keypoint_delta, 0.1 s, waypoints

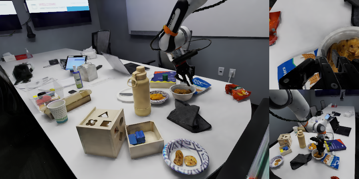R 293 391 840, 39 88 -29, -92 34 -21, 21. Camera 484, -4 43 90, 99 10 0

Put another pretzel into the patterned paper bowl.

R498508508500498488491499487
